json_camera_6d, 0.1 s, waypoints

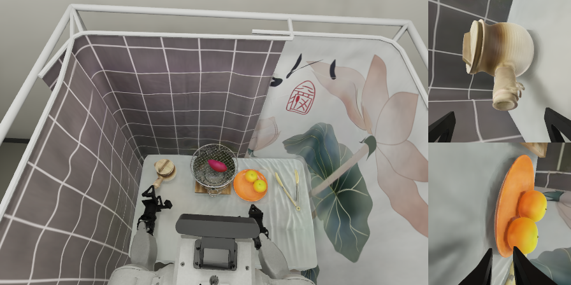R 212 356 1337, -5 -52 86, 0 -86 -52, 21. L -314 268 1312, 4 -64 76, 22 75 62, 89. Camera 1389, 2 -49 -87
{"right": {"position": [0.212, 0.356, 1.337], "rotation": [-0.999, 0.029, -0.039, -0.004, -0.856, -0.517], "gripper": 0.021}, "left": {"position": [-0.314, 0.268, 1.312], "rotation": [0.975, -0.146, -0.170, 0.221, 0.751, 0.623], "gripper": 0.089}}

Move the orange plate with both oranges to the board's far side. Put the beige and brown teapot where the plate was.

{"right": {"position": [0.212, 0.357, 1.337], "rotation": [-0.999, 0.032, -0.041, -0.006, -0.855, -0.519], "gripper": 0.022}, "left": {"position": [-0.317, 0.274, 1.319], "rotation": [0.985, -0.101, -0.137, 0.164, 0.772, 0.615], "gripper": 0.089}}
